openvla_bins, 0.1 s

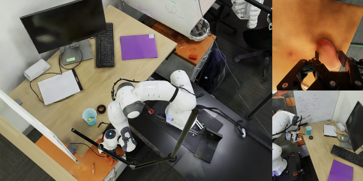R -184 500 1928, -6 64 77, 86 42 -28, 51. Camera 1733, 0 -46 -89

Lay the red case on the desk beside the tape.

128 128 128 129 127 128 33
